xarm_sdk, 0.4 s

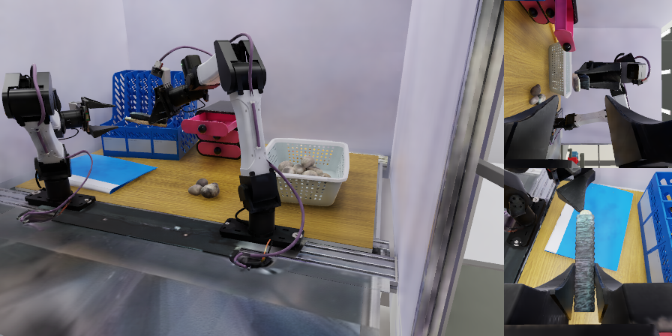R 255 136 209, -20 92 -34, 98 21 -1, 24. L 220 264 212, 78 -63 1, 1 2 100, 64. Camera -763 -522 493, 89 28 -36, 31 -95 0
right.set_servo_cartesian([254.9, 135.6, 209.1, -178.4, -70.1, 100.5])
right.set_gripper_position(242)
left.set_servo_cartesian([219.7, 263.6, 211.6, 89.5, 1.1, 51.1])
left.set_gripper_position(644)

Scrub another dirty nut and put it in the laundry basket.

right.set_gripper_position(0)
left.set_servo_cartesian([238.3, 224.8, 210.1, 90.0, -0.7, 44.1])
left.set_gripper_position(580)
